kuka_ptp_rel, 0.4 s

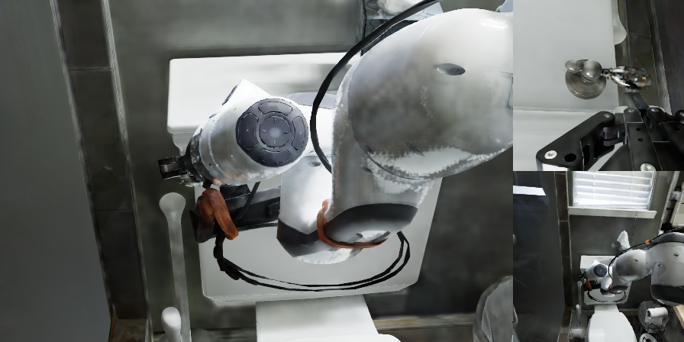R joints 1 82 -47 -80 -8 189 74, 700 -465 -40, 43 -66 -61, 85 53 1, 0. Camera 493 301 516, 12 -80 -59, -99 -14 0

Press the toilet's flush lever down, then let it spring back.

PTP_REL {A1 -0.73, A2 2.51, A3 -0.37, A4 2.38, A5 0.88, A6 0.04, A7 0.48}
GRIP(0.0)
